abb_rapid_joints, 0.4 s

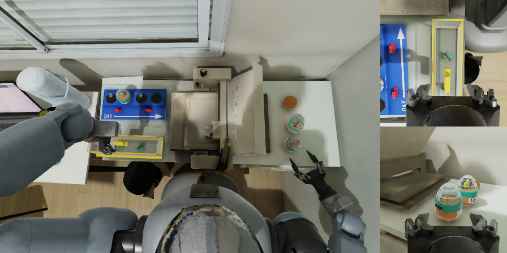R joints -120 65 66 98 38 22 -50, 236 -417 42, 87 39 -30, 41 -91 1, 79. L joints 68 57 -14 -130 -55 10 40, 272 336 184, 0 0 -100, -100 2 0, 72. Camera 145 9 1002, 22 5 -97, 1 -100 -5
T_ROB_R: MoveAbsJ [-119.6,64.9,65.9,97.9,37.7,21.8,-49.6], vmax, fine, tool0;
T_ROB_R: g_MoveTo 79.2;
T_ROB_L: MoveAbsJ [67.9,57.0,-14.3,-129.6,-54.5,9.8,40.0], vmax, fine, tool0;
T_ROB_L: g_MoveTo 71.6;

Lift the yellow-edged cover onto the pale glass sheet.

T_ROB_R: g_MoveTo 80.3;
T_ROB_L: MoveAbsJ [69.0,56.4,-14.3,-129.7,-54.0,10.2,38.9], vmax, fine, tool0;
T_ROB_L: g_MoveTo 71.5;
